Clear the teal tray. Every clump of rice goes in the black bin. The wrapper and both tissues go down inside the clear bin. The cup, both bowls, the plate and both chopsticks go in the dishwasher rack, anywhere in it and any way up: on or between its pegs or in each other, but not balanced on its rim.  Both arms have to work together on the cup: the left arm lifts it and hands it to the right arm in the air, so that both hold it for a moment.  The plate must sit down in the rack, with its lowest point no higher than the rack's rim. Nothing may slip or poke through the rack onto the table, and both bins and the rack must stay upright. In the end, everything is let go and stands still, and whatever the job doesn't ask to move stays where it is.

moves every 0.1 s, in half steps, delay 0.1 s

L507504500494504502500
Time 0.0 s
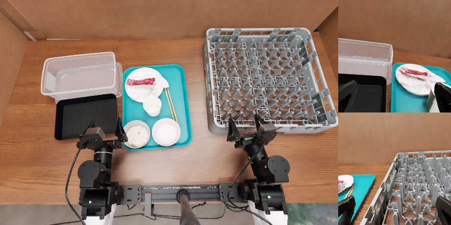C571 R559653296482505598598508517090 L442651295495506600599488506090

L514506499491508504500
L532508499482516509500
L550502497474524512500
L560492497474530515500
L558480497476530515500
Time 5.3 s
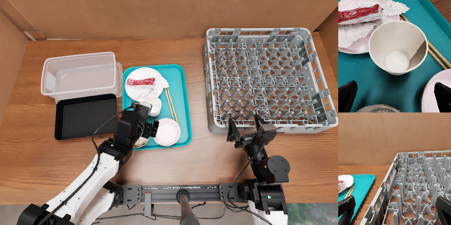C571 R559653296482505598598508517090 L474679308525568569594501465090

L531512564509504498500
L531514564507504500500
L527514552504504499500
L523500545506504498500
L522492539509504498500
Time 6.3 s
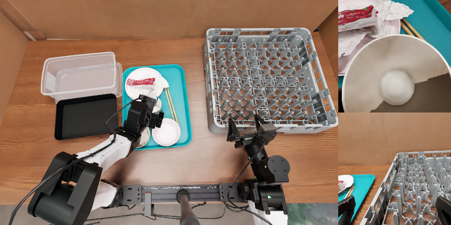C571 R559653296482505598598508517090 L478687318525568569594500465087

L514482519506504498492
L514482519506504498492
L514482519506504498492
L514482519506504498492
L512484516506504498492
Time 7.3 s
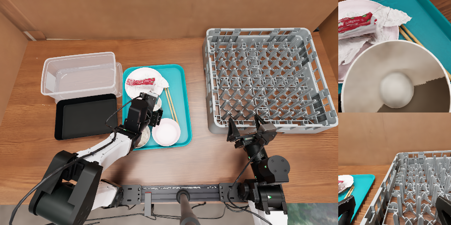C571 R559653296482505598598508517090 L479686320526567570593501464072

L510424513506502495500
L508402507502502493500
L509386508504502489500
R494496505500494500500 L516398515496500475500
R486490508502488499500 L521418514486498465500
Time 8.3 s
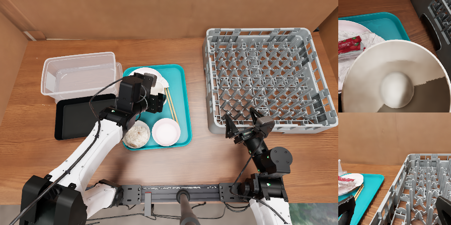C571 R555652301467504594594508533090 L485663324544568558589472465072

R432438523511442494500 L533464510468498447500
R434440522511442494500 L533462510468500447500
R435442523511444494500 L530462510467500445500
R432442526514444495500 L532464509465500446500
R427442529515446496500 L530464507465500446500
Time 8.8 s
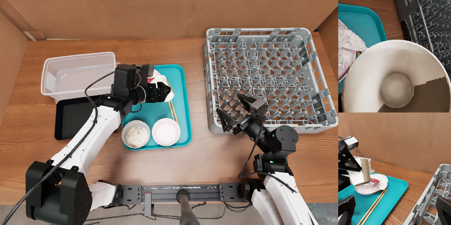C571 R544644307438503578578506562090 L491658327564562546576440475072

R420450533512450496500 L530462507466500448500
R416460535510456497500 L528460507466500448500
R438462524513470498500 L519466506473500460500
R451474521510482497500 L518466507473500460500
R455478523509488498500 L520464510472500456500
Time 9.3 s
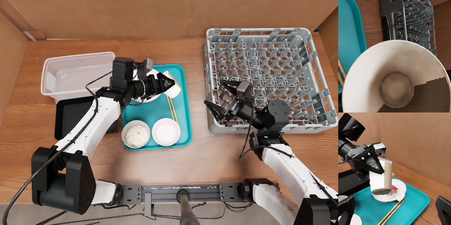C571 R531640314420502560560504580090 L496653329579550536557418489072

R460478527510492497500 L522460513467498452500
R470480527509498498500 L522462509461500452500
R484480519510502500500 L522462509460500450500
R493478518510502500500 L518464507460502453500
R496480515507502500500 L510478500462502463500
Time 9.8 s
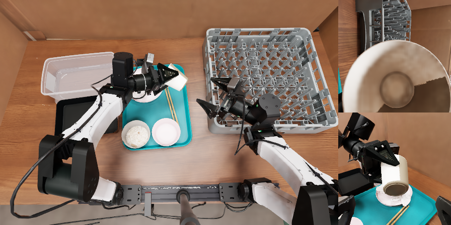C571 R525640316416502555555503584090 L501646333590530531532405500072

R496482515507502500500 L506490495462502469500
R496480515507502500500 L505494496467502472500
R497480512507502500500 L504502495466502475500
R497480512507502500500 L501514492466502481500
R497480512507502500500 L501518492465502484500
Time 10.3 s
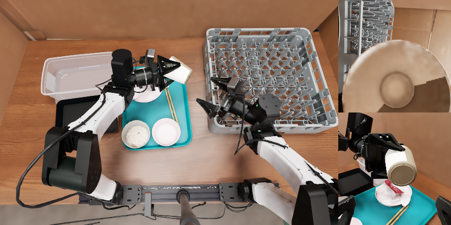C571 R525640316416502555555503583090 L504639335595515527512401512072

R497480512507502500500 L502514493468502481500
R497478512507502500500 L502514493472502483500
R497480512507502500500 L503520490470502487500
R497484510506502501500 L500522490474502492500
R497488510 L497520492481500494500
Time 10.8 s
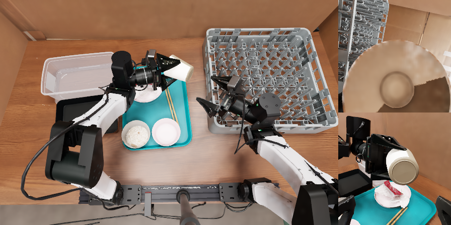C571 R525639317417502555555502583090 L505638336596508527502402521072

R496488508 L496522491486500498500
R496488508 L496524491487500500500
R496488508 L497522492490500500500
R498488507 L495522494490500500500
R498488507 L495522494490500500500
R498488507 L495522494490500500500
R498488507 L495522494490500500500
R498488507 L495522494490500500500
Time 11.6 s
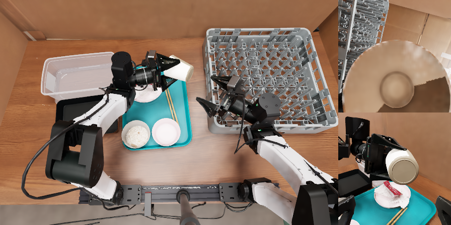C571 R525639317417502556556502583090 L505638336596507527501403523072

R498490507 L498516494493500500500
R499494506 L499510496
R500498503 L499504498
L499504498
L499504498
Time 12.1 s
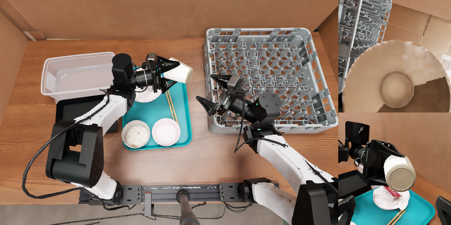C571 R525638318417501556556500583090 L505640335596508526501404526072

L500504497
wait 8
R486504515
R473506530
R458512544
R457512547
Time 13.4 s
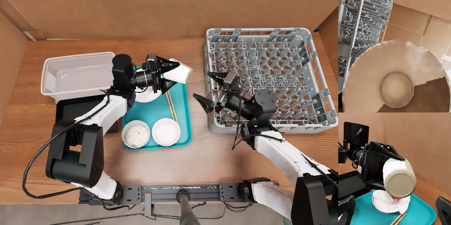C571 R521638321416500555555500584090 L505641335596509526501404527072

R461510544
R472508536
R477506530
R482506523
R483506518
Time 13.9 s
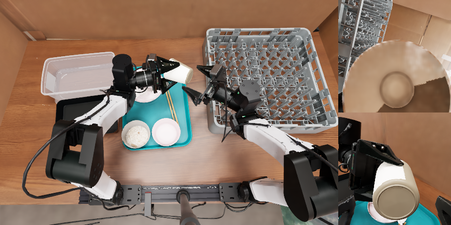C571 R513640328416501555555500584090 L505641335596509526501404527072

R485504514
R487504512
R493504510
R493504510
R490504510
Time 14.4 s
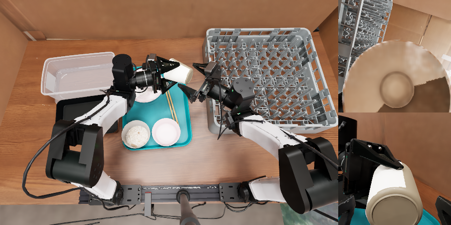C571 R510640330417501555555500583090 L505641335596509526501404527072

R488504511
R493504508499500498495
R498504504499500498495
R501504502500500500492
R500506500499500498492
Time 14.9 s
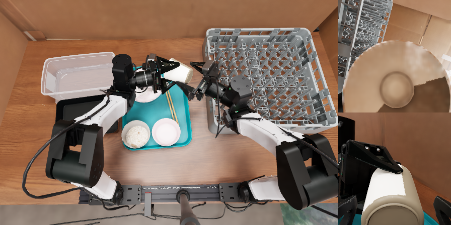C571 R508640332417500555555499583084 L505641335596509526501404527072

R500508500497500500492
R502506499499500498492
R502506499499500498492
R502506499499500498492
R502508499497500500492
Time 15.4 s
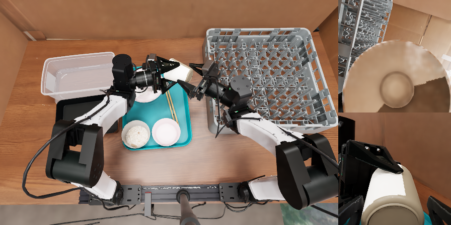C571 R508640332417500555555499583069 L505641335596509526501404527072

R503506500497502500492
R505506504497502500492
R505506504499502498492
R505506504499502498495
R505506504499502498506
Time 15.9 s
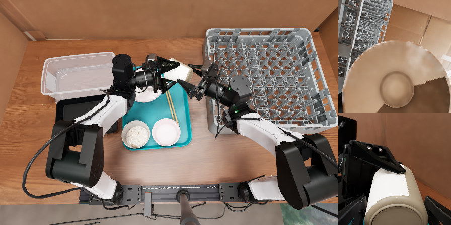C571 R508640331416500555554499584063 L505641335596509526501404527072

R505506504
R505506504
R505506504
R504506502
R504506502
R503506500
R501506502
R501506502
R501506502
R501506502
R501506502
R501506502
R501506502
R503506500
R501504502
R501504502
R501504502
R501504502
R501504502
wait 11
L500498500500502500518
L500498500500502500518
R500494497 L500498503500500500511
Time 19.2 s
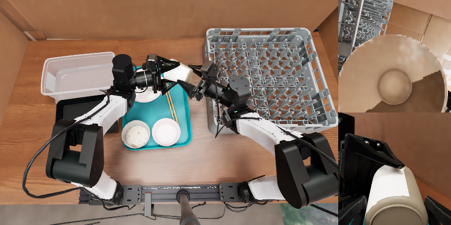C571 R508642332417503556556500583064 L505641334597508525502404527084

R498480491 L498498507
R497480490504498505500 L497498510
R497480490504496505500 L498500511501494502500
R497480490504496505500 L476498505501494502500
R496480488504496505500 L456496501501494502500
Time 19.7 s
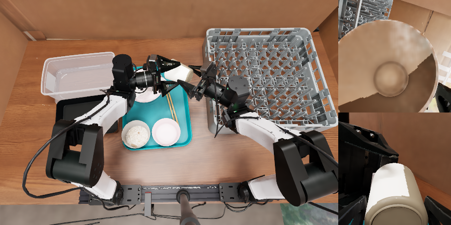C571 R508643333418503557557500582064 L505641333597508523502404527089

R496480488504496505500 L431496491504494505495
R496480488504496505500 L415494483509496506495
R496480488504494505500 L414490479516498508492
R512480486500498500500 L434498479528504517492
R526482485494504495500 L457506479542510526492
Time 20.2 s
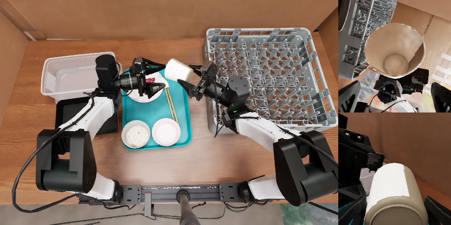C571 R509643333418504557557500582064 L491642331597512523504406533081

R552476483489512488500 L480500493560514533492
R574464482491518482500 L489488506576516535492
R559460486499514486500 L491486514572512529492
R561458492501516484500 L492500516566510531492
R567464493494518482500 L492514516556508535492
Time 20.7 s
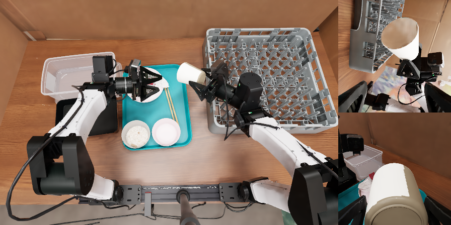C571 R520645331426522563566506575064 L488644325596521516519403514066

R558456497500516487500 L493516518546504531492
R561438502505516486500 L493522518547506533492
R568448497496516485500 L494528515542506536492
R559452499500514487500 L494524515537506532492
R560446500502516489500 L496524515541508535492
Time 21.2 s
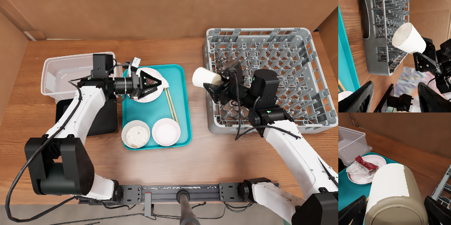C571 R535646329440542568577507564064 L487646325593532517533406491051

R565452497493518488500 L498526511540510537492
R557452500497516490500 L500524510535508534492
R561448502498518491500 L498524511536508535492
R568454497491520492500 L496522508539510538492
R558456497495516494500 L496518505532508533492
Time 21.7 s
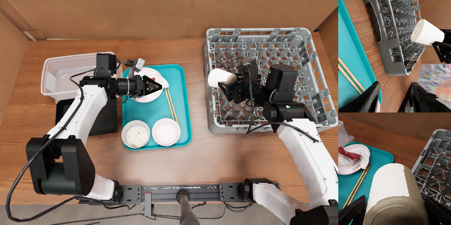C571 R548646328454557568586508551064 L487651324589543518546416472036

R560452503494518492500 L495514506536510535493
R566462498487520492500 L495514504540510537500
R557466503492516493500 L495510504535508534500
R562472503490518493500 L494516499536508535500
R567478500482520493500 L493526498536508538500
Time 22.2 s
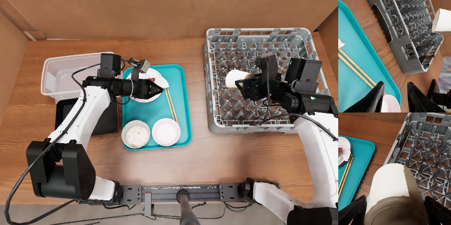C571 R562643326468569565593508536064 L488653324582553521556431454029

R558476504488518494500 L492526496528508534500
R561474505490518493500 L490526497529508536500
R569476499484520492500 L489528498533508538500
R560476503490518493500 L490524497530506533500
R564478505488520491500 L490524497532508536500
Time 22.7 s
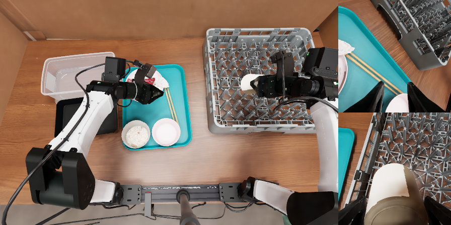C571 R576642324481581556597508521064 L488657323575561525561450439029

R569480499481522492500 L489528498533508538500
R561480502487518492500 L489524498528506534500
R567482503487520492500 L487528500529506536500
R570482497481524492500 L486530501534508539500
R561482502487520492500 L486526501528506534500
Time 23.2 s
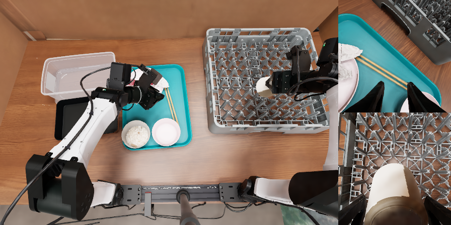C571 R589641323493590543600505506064 L489661322567567532563471428029

R565494504484522492500 L483530500530506537500
R570504497477524492500 L482534506534506539500
R556502501484520495500 L482530503528504534500
R548520501480518497500 L479536506528506537500
R540530497477518500500 L477538510533506540500
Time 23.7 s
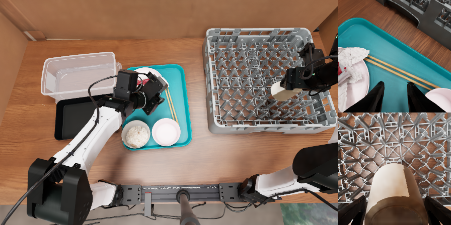C571 R602644322502596527600499494064 L488666321559570540560495420029

R530522503486514501500 L479532506526504535500
R521528502487512502500 L476540508528504537500
R511524502491508504500 L475542514532506536500
R506518505494508505500 L477540510525504534500
R504512505496506505500 L476544508518502531500
